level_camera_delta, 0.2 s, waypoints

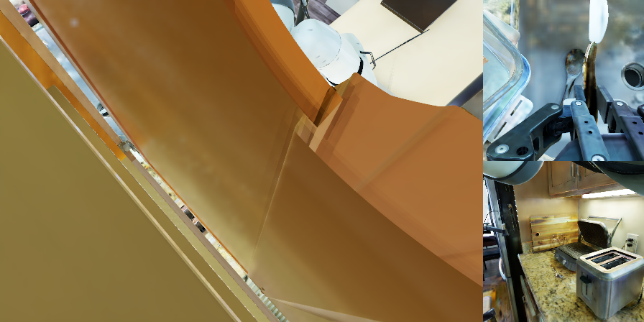R -411 1141 726, -49 82 -30, -64 -11 76, 19. Camera 1484, 0 93 35, 100 0 0

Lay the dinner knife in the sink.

R456542505503508501481
